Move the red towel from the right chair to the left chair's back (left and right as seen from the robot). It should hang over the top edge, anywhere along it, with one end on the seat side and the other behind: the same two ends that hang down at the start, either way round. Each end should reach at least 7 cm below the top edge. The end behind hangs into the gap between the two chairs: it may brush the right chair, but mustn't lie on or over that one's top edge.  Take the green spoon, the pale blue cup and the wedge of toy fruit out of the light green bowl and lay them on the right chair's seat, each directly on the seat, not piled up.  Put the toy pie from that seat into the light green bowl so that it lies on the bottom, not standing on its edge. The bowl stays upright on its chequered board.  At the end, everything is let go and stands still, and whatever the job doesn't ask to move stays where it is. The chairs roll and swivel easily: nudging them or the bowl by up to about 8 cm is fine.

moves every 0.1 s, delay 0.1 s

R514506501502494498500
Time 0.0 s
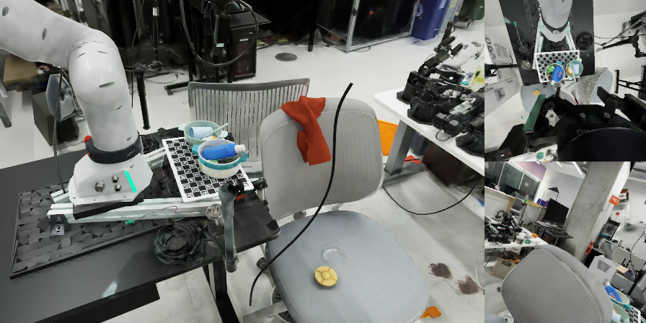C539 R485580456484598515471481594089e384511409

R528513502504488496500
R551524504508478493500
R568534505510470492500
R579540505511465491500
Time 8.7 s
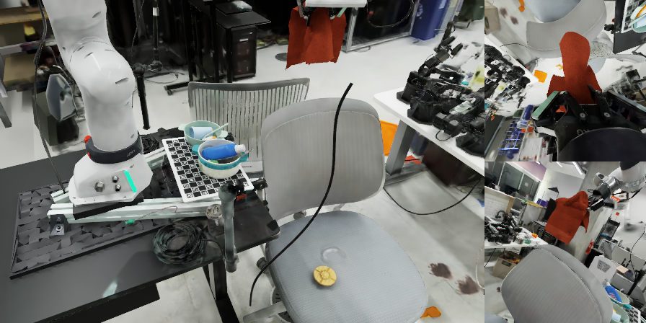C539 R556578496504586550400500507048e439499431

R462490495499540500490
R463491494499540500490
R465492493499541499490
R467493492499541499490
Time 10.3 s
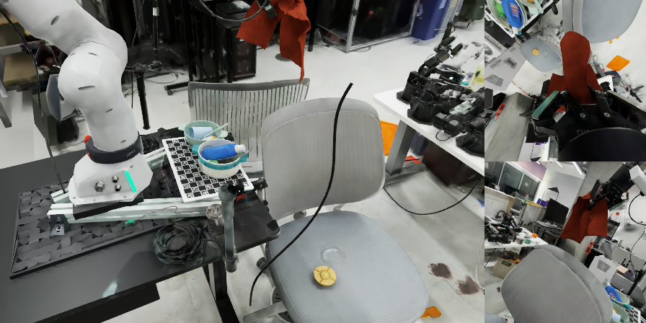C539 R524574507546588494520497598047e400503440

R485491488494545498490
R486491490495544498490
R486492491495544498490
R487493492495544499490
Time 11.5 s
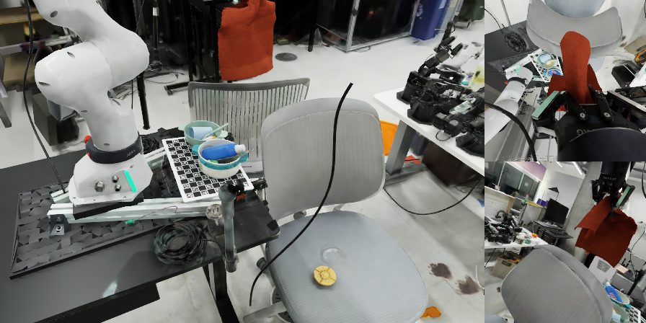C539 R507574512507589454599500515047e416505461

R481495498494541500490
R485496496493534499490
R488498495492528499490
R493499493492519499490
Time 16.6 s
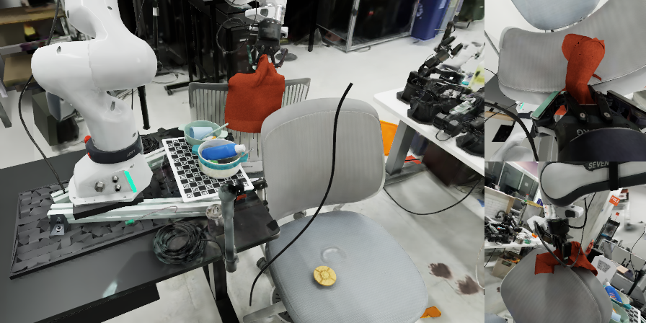C539 R522630520489586451599504485047e429536497

R505499495
R505499495
R504499495
R504499495
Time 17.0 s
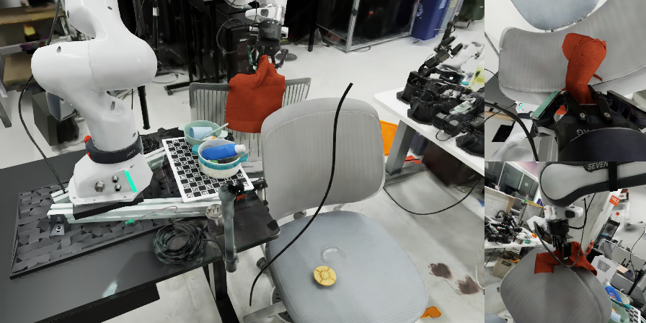C539 R522630520489586451599504485047e429536497

R504499495
R503499496
R503499496
R503499496
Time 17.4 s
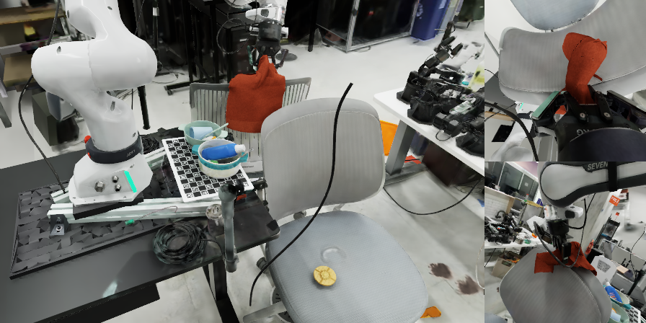C539 R522630520489586450599504485047e429537497

R503499496
R503498496499500499540
R503498496499500499540
R503498496499500499540
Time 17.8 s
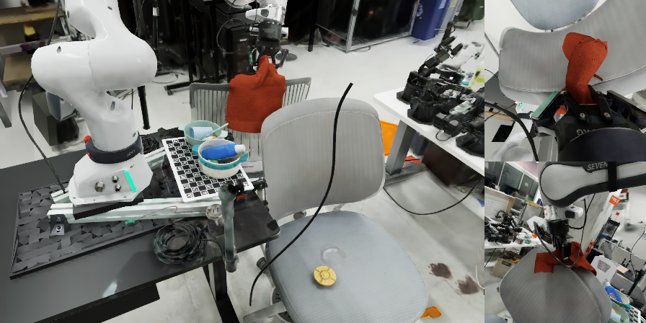C539 R522630520489586450599504485048e429537498

R501499497499500499540
R497499500500499500530
R494498503500499501521
R493498503500499501511
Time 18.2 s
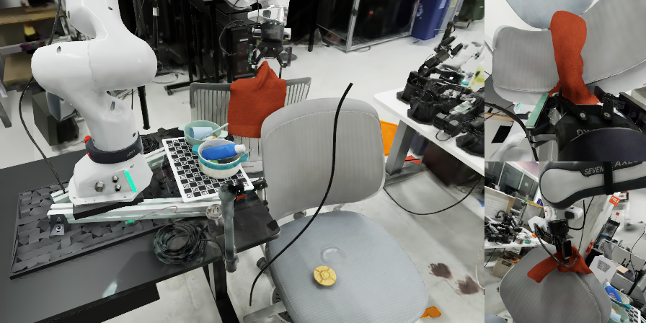C539 R525630518491586449599502485083e430538498

R493498503
R494498502
R495498501
R497498500
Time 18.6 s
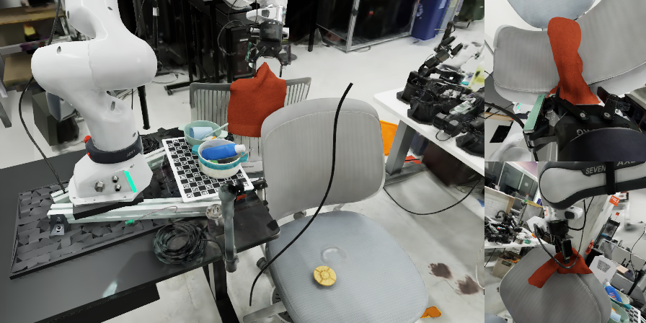C539 R524630519491586449599502487089e429538498

R497498499
R498498499
R498498499
R497484502
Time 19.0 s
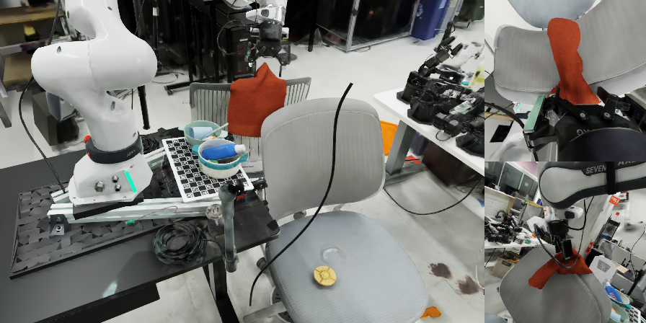C539 R523630519491585449599502486089e429537498

R497470505
R493456506502500500500
R490447507503498500500
R484452502512490500500
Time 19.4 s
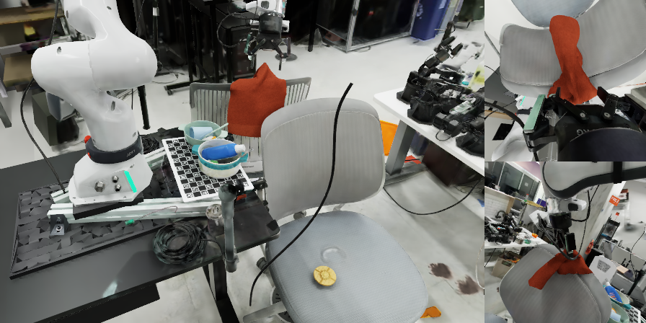C539 R523622519491585449599502486089e427534496

R480460497520482500500
R474471489525478500500
R468480483527477501500
R468491484524479502500
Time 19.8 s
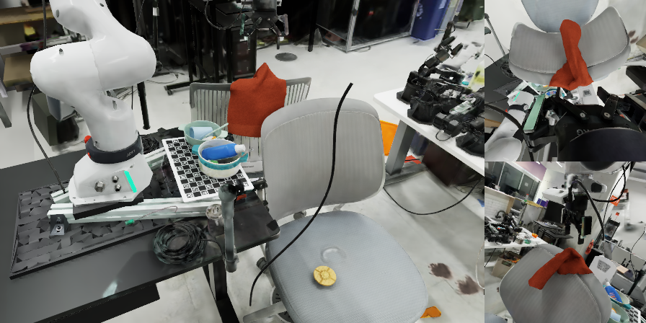C539 R519605518502594465600500505089e416521483

R471499487521482502500
R481505493514488502500
R491506498508493500500
R499504502504497499500
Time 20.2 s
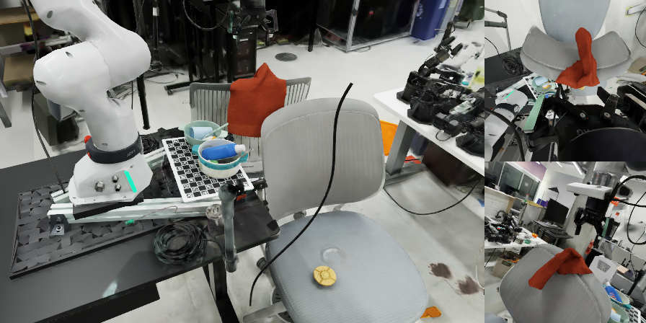C539 R511603513502598480598502518089e409510469

R504501504502498497500
R505499504502499497500
R506498504502499496500
R504498503501499497500
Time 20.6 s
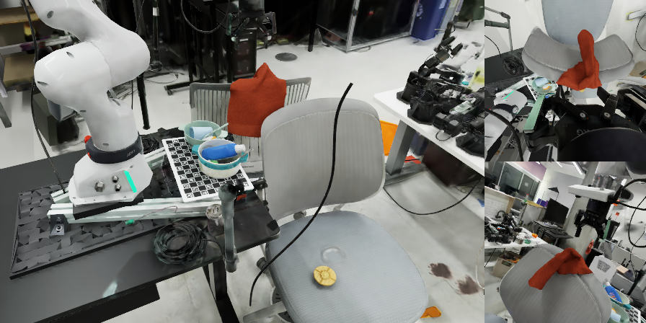C539 R510604514501598483598502520089e409509466

R503498502
R502499501
hold
hold
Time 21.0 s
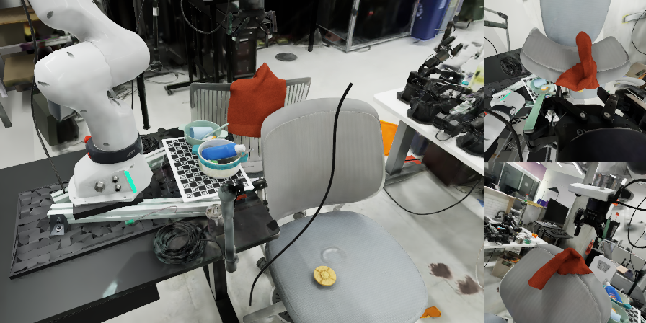C539 R511604514503599484598500521089e409509466

hold
hold
hold
hold
hold
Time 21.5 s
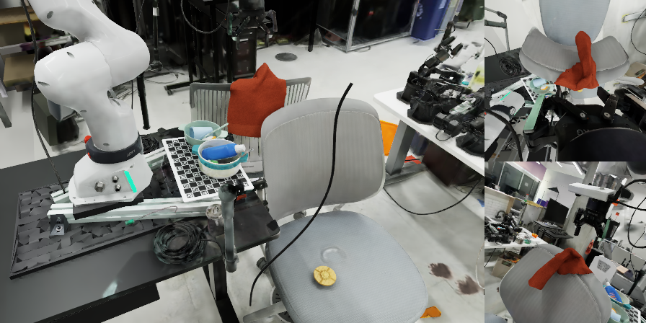C539 R511604514504598483598500521089e408509466

hold
hold
hold
hold
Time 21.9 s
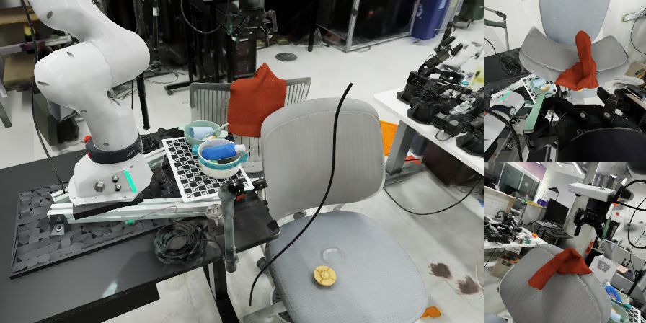C539 R511604514504598483598499521089e408509466

R496501494501494501460
R493503489501487501460
R487505481501477502460
R482508477501470502461
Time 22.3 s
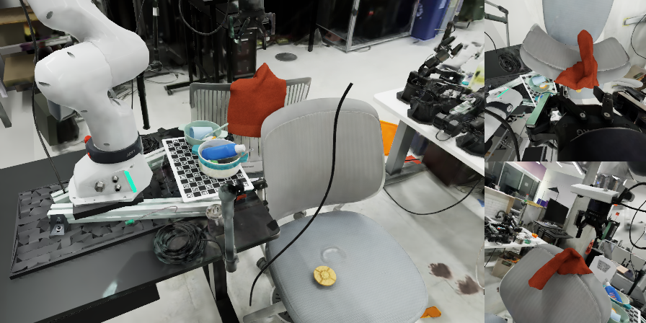C539 R511604512504599484596501528070e407509465

R479511474501465502472
R478513471501462501482
R478516470501461501493
R478517470501461501500
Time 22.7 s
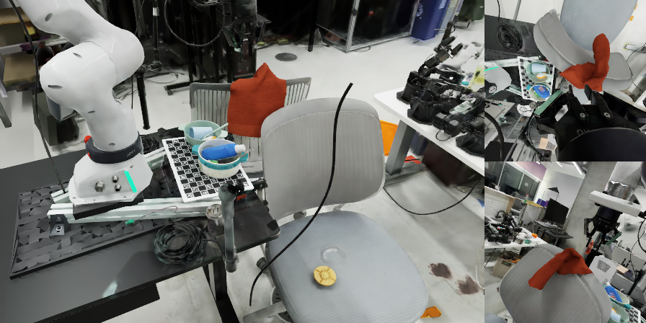C539 R506606504506599488580502560036e401507457

R478519471501461501500
R478520472501461502500
R478522473501460502500
R479523473501460502500
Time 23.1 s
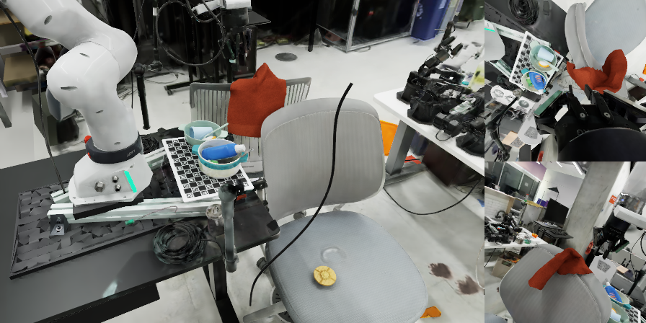C539 R499611495508599494545502589036e394506448

R479525474501460502500
R479527475501461502500
R480529477501461502500
R480530478501460502500
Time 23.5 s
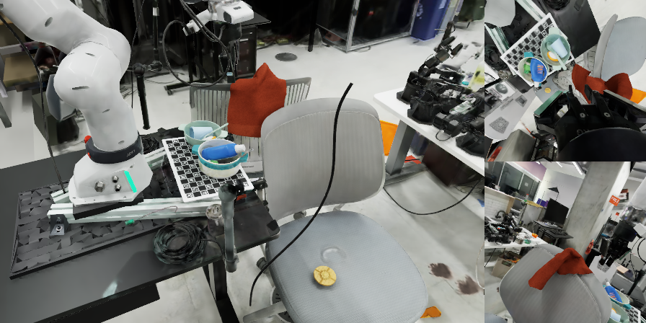C539 R495616488508600498511501599036e392506442

R481530480500462502500
R482530481500464502500
R484527486500470502500
R486525490500475502500
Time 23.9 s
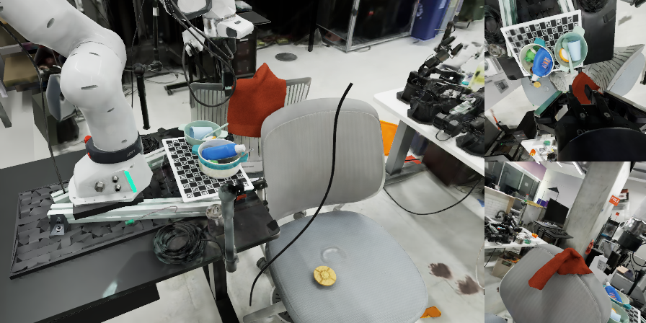C539 R492623481507600502474500597036e392505436

R490518495500484502500
R492513499500491502500
R494509502500495502500
R495508503500497501500
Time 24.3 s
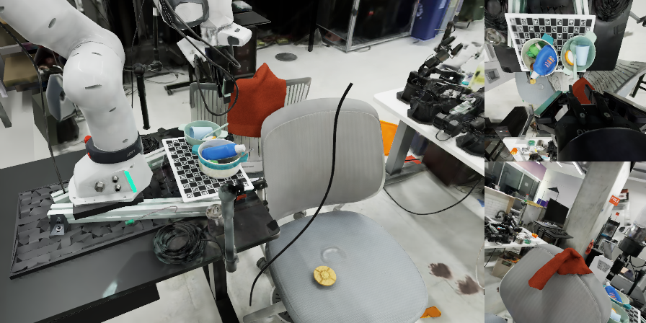C539 R490627478506600504459499591036e393504433

R495507502
R495507502
R496507501
R498505501
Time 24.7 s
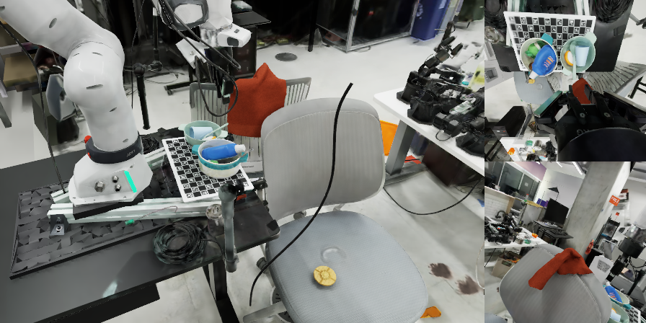C539 R489628479505600504457499591036e394504433

R499503500
hold
hold
R501498499
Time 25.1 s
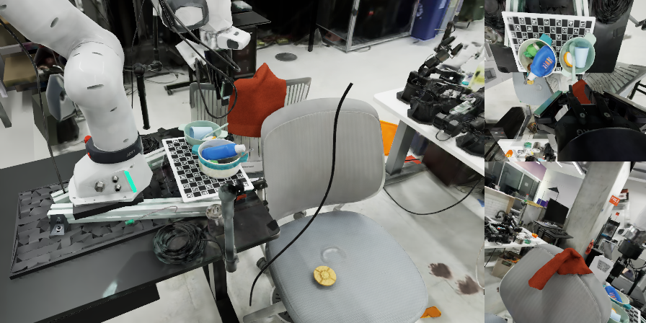C539 R489629479504600504457498590036e395503433

R501498499
R501498499
R501498499
hold
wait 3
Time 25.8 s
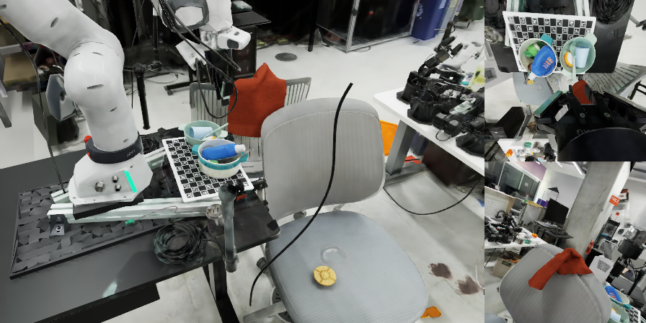C539 R489629479505600504457499590036e396503433

R501514501
R501530501499499501500
R500543501
R498552501
R498549501
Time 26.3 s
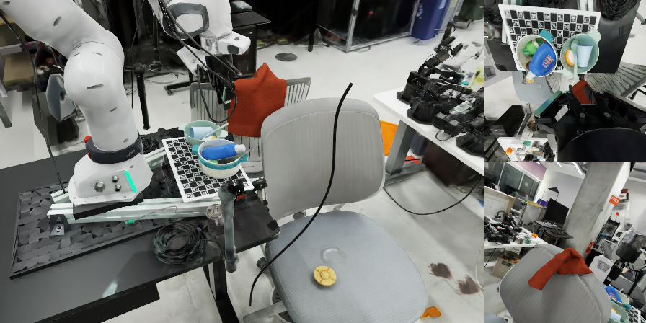C539 R490635479506600504456500590036e401501434

R499544502
R500538502
R500535503
R500526503
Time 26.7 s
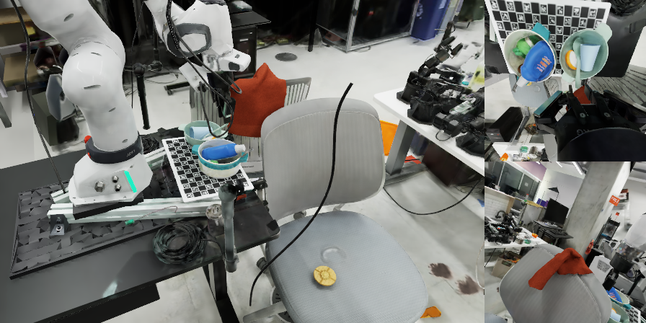C539 R490646478506600503455500589036e416499438

R499517503
R499510503501501502464
R500505504501501501464
R501503503500501500467
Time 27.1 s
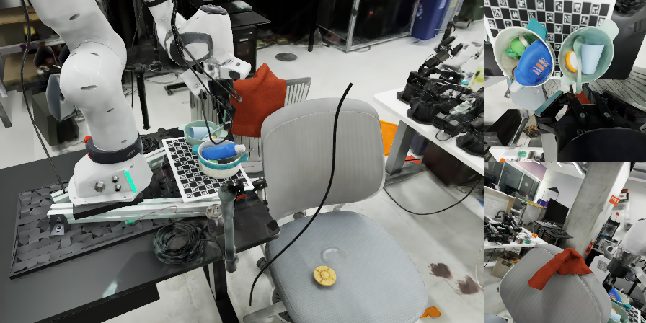C539 R489650479504600503455499589028e424499440

R501503502500501500478
R500503502500501501488
R500503501500500501488
R500503501501500501488
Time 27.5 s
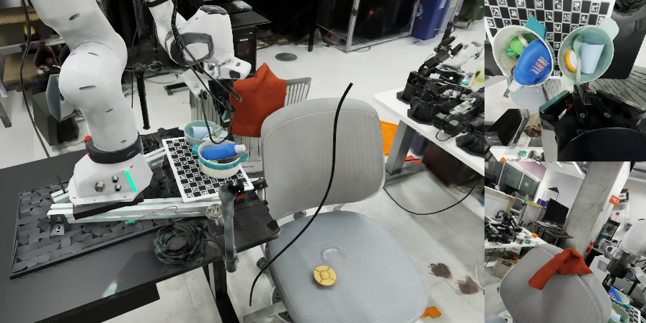C539 R490651479505600503455500589012e424499440

R499502501
R499502501
R498501500
R498501499500500500494
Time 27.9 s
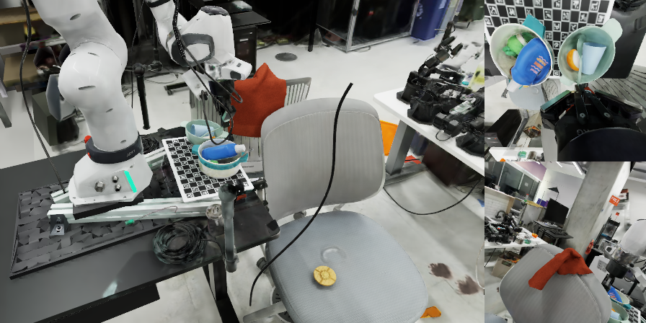C539 R490651479504600503456499590006e426499441

R498500498500500500495
R498500498500500500495
R498500498
R498500498
R498500498
R498500498
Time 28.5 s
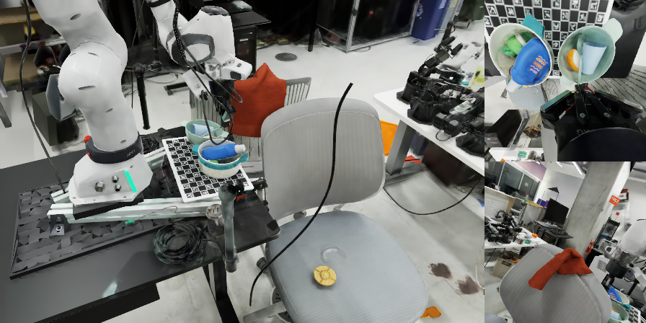C539 R490651480504600504456499590006e426499441

R498487498
R498473498
R500458498
R505445499
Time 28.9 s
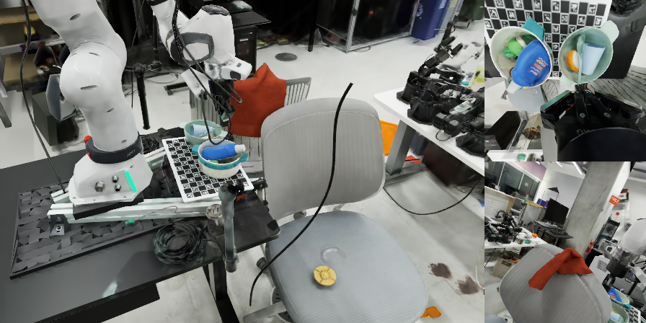C539 R489650479502600504456497590006e422499440

R513429500
R518419500499499497495
R518422499
R517430497e446516493
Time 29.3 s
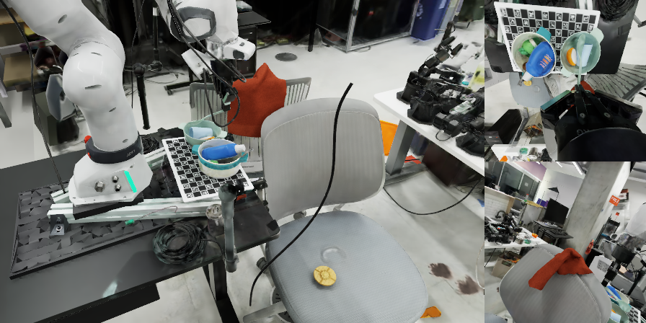C539 R491633480502600504456497590005e406500435

R511453495e464512498
R508472493
R505485492
R505491493
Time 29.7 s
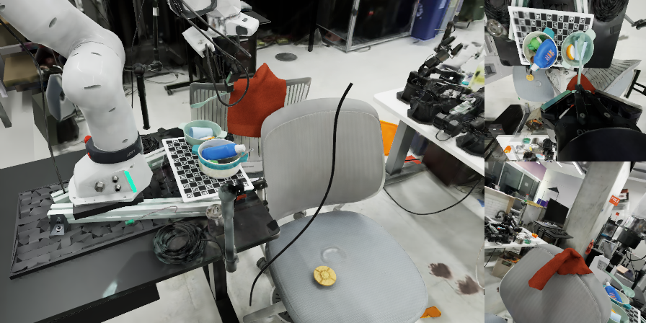C539 R494621480504600505455497589005e395503433

R505492493
R505492494
R505492495
R504494497
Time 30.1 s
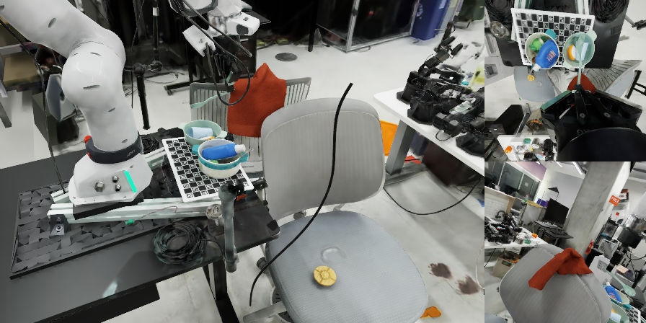C539 R494620479503600504455498589005e394504433

R502496499
hold
hold
hold
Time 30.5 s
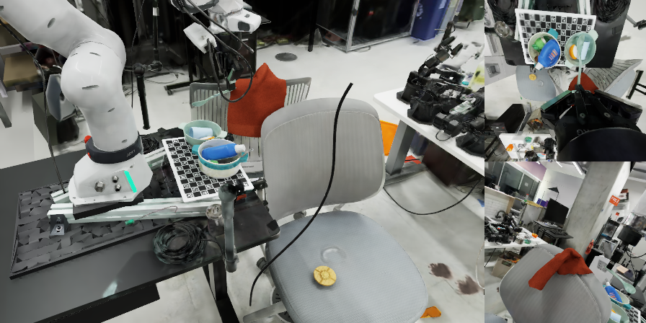C539 R495618479504600503455499589005e394504434

hold
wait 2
R511498490501506501496
R523496480501510502496
R541491465502517503496
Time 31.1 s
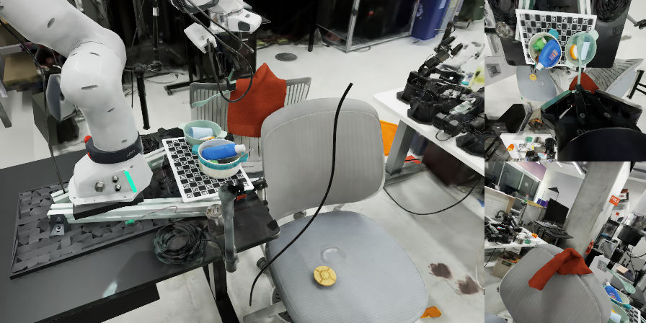C539 R496618477504600503457499590005e394504435

R555488456503522504496
R563493451504526506496
R567499449505528507496
R566511448505530508496
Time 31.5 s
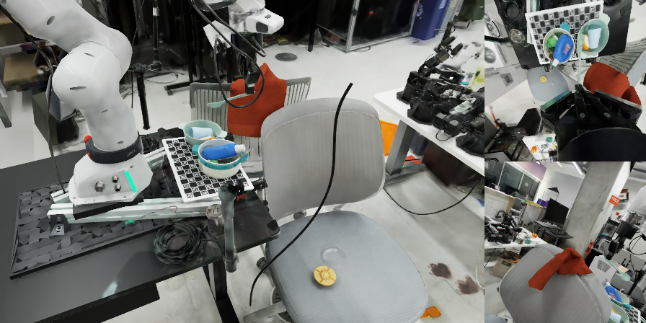C539 R511614463504600503477498597005e402502438

R565521448505531508496
R562534450506531508496
R561544451506531507496
R557555453505530506496
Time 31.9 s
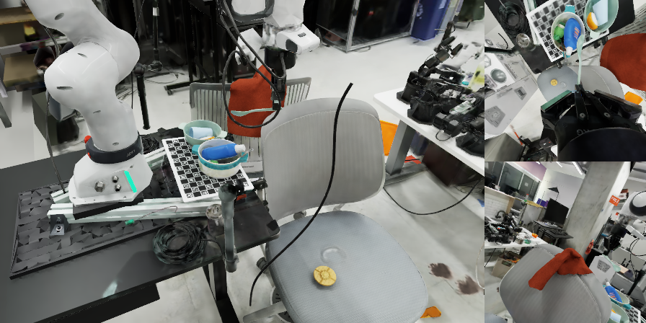C539 R528617444500600505508495600005e422499436

R553564454505530506496
R548572457505529506496
R544577460505529505496
R540583464504529505496
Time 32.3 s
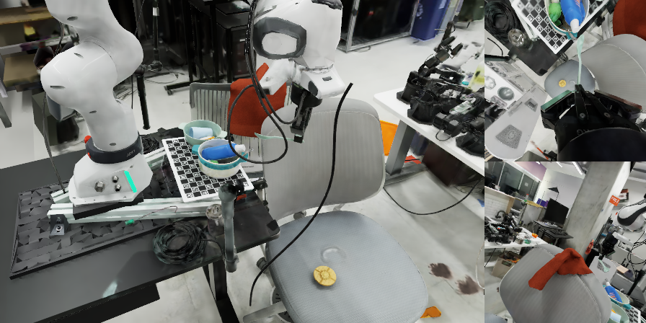C539 R541632429497599510538492592005e446501427

R537586466504529505496
R532591472503529505496
R529594475503530505496
R523597480503530505496
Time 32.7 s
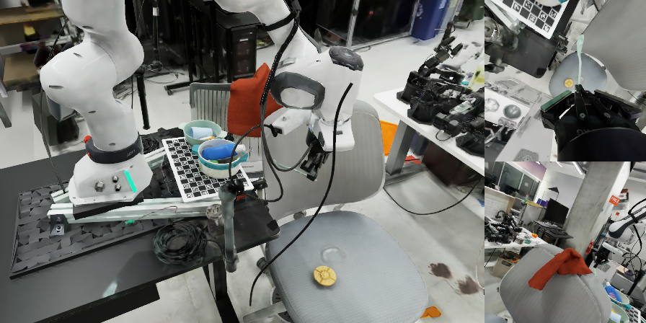C539 R550654418495599515563491577005e467512416

R520599484503529505496
R515601491503529505496e562570489
R513602495502529504496e557574493
R510603497501529504496
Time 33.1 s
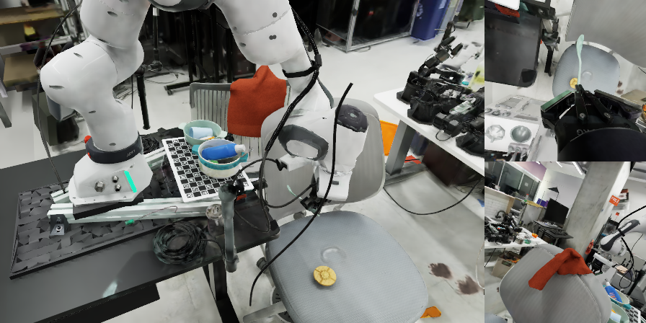C539 R554680412495598520583492556005e484528408

R508604498501529505496
R507604497501529505496
R506605495500529505496
R505603495500523504496
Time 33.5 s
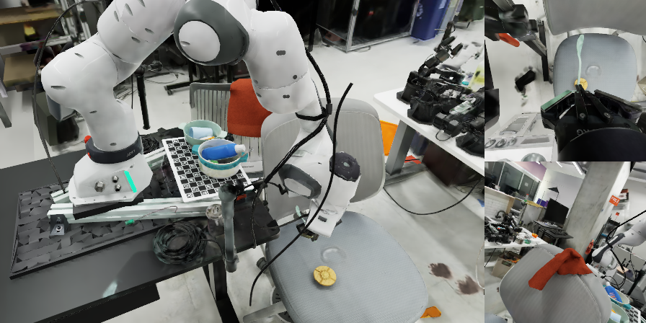C539 R556707411497597524595496530005e495549405

R504601496499518503496
R503589497498512502496
R502578498498507501496
R501562498498504500496
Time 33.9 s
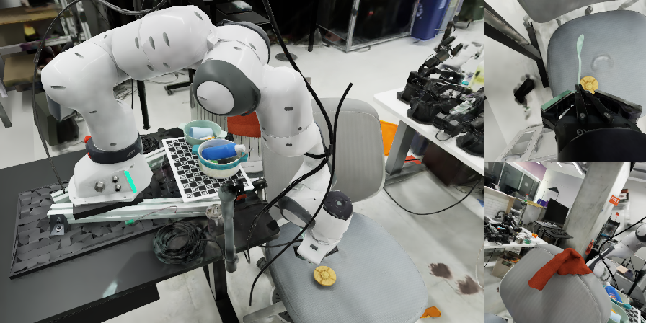C539 R557731411498596526599499515005e501570402

R501550498497503500496
R499543499497502500496
R497539500497501500496
R495531500497501501496
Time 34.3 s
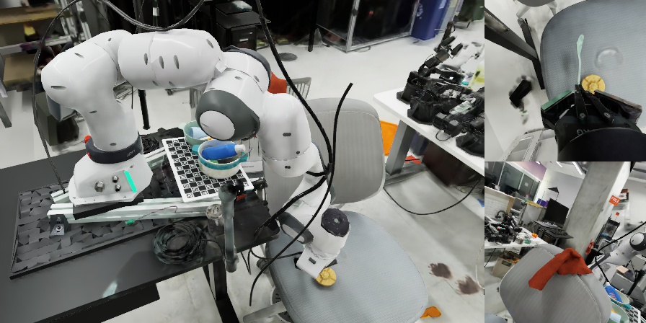C539 R559743410499596527599498512005e501583402

R493524501497501501496
R493518501497500501532
R492514501497500501532
R491513501497500501529
